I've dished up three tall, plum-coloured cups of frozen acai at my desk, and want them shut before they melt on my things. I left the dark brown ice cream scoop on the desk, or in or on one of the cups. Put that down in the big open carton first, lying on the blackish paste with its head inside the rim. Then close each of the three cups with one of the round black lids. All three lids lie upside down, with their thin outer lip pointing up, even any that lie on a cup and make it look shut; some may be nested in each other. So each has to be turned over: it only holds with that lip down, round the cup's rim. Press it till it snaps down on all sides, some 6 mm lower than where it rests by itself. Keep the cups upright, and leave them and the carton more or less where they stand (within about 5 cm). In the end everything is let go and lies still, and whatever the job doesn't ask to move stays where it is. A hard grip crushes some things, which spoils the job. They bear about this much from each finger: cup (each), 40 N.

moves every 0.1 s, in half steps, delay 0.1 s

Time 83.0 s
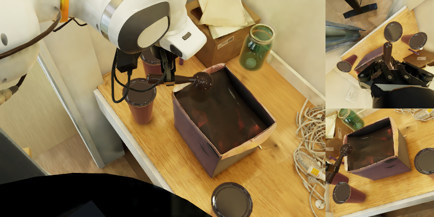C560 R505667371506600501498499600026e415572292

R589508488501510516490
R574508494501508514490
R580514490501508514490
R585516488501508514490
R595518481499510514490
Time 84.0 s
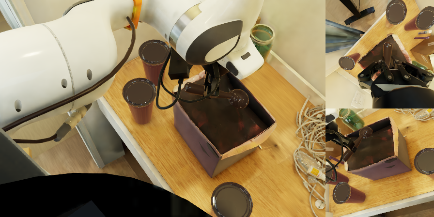C560 R530670363495600502512499599026e434585294

R530558503498500506490
R518560505
R514550505
R516544507
R518538507
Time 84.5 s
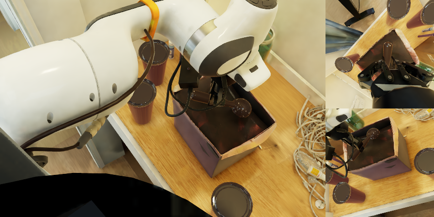C560 R533677362492600501514500599026e440590294

R516538505
R516534505
R514534505
R514536503
R512538503
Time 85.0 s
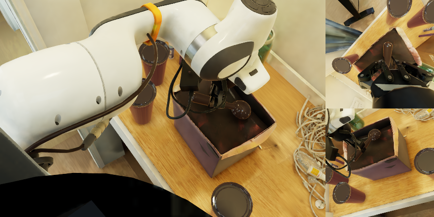C560 R533681362492600502514500599026e441591295

R512538501
R510532502
R510528502
R510522502
R510522502
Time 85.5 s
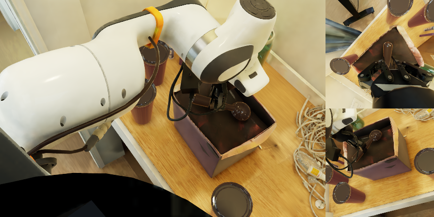C560 R534683362492600502514499599026e441592295

R510520502
R510520502
R508518502
R506514502
R504506502
R504504502
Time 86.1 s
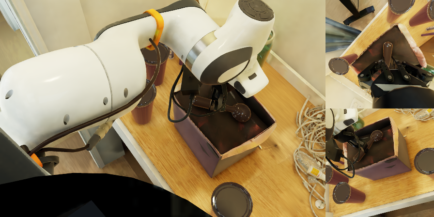C560 R534685362492600501514500599026e442593296

R504504502
R504504502
R504504502
hold
hold
hold
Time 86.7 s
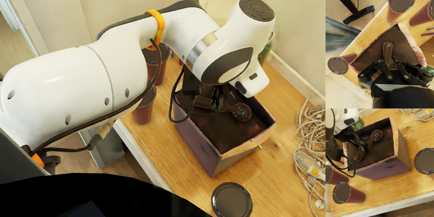C560 R535685363493600501513500599026e442594296

hold
hold
hold
R498500498500500500514
R498500498500500500512
R498500498500500500512
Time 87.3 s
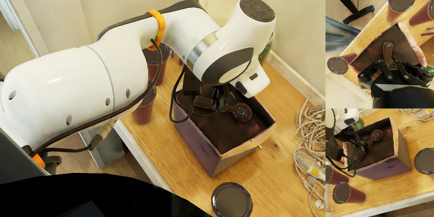C560 R535685363493600501513500599029e442594296

R498498498500500500505
R498496500
R498494500
R498494500
R498494498
R498494498
R498494498
R498494498
R496462498
R494432498
R477414511500506500500
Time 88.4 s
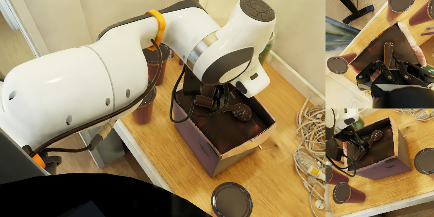C560 R536684363493600501513500599038e442593296

R453410524500512502500
R430432542502520504500
R413454554502526506500
R403474555502528506500
R420492536500522506500
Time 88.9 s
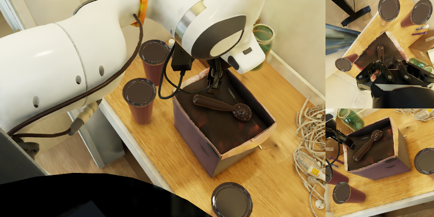C560 R530670370497600503520498598038e436588297

R422496534502524506500
R422498538504526504500
R414498546506530504500
R430500536506524502500
R426512536506526502500
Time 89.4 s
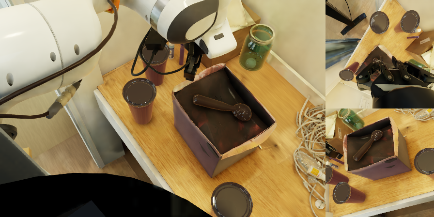C560 R518668379496600504532498595038e430583298

R424524538506528502500
R420534542506530504500
R420546546506532504500
R422556546506532504500
R426562546506532502500
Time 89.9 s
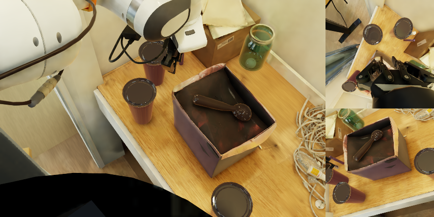C560 R507673388498600506545495589038e425580299

R443544529506524504500
R448540533506526504500
R448536541506528502500
R443542553506532502500
R437544565506532504500
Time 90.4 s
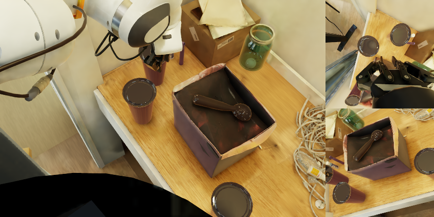C560 R498682396500600510557492582038e424580302

R439546571506532504500
R446548575506532504500
R465538554504524502500
R471540552502524502500
R474538549502524502500
